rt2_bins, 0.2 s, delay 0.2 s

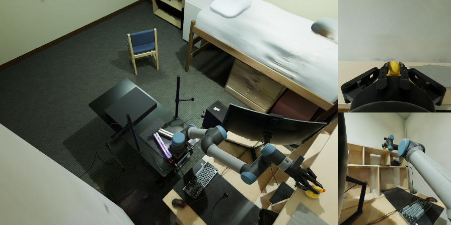R 864 42 831, 100 -5 -1, -5 -100 0, 30. Camera 489 -639 1871, -38 40 -83, 73 69 0

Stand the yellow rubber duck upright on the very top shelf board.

0 128 128 127 128 128 128 255
